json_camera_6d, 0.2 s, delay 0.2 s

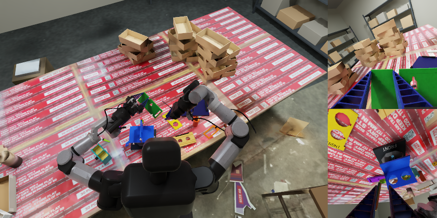R 16 54 1171, -53 50 68, -22 70 -68, 25. L -115 -78 1164, 67 -64 37, 69 72 -1, 43. Camera 1220, -3 -55 -83
{"right": {"position": [0.016, 0.054, 1.171], "rotation": [0.818, 0.513, 0.261, -0.221, 0.698, -0.681], "gripper": 0.025}, "left": {"position": [-0.115, -0.078, 1.164], "rotation": [0.263, -0.262, -0.929, 0.690, 0.724, -0.009], "gripper": 0.043}}

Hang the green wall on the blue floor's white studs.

{"right": {"position": [0.015, 0.038, 1.176], "rotation": [0.725, 0.636, 0.265, -0.285, 0.627, -0.725], "gripper": 0.024}, "left": {"position": [-0.126, -0.063, 1.210], "rotation": [0.224, -0.386, -0.895, 0.768, 0.635, -0.081], "gripper": 0.000}}
